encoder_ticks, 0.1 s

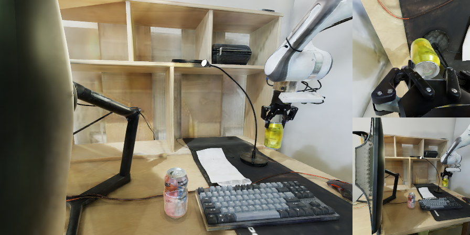R joints -13 30 -1 -100 2 144 -4, 707 -174 187, 24 -5 -97, 22 97 0, 64. Camera 129 380 339, 97 -17 -16, -17 -99 0
1904,2388,2032,911,2067,3690,2006,64

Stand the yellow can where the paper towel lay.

1948,2294,2064,771,2054,3742,1989,64
